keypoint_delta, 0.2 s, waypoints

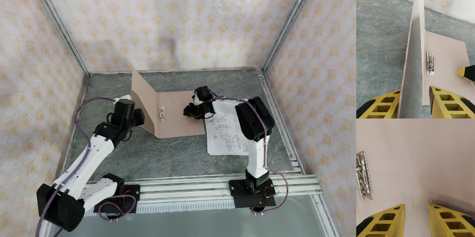R 56 892 583, -57 79 22, 81 58 4, 24. L -182 715 470, 9 65 75, 95 -29 15, 27. Camera 914, 0 85 53, 100 -1 0

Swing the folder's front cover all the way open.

R502521495515515498511505494 L428539503524510484524534464
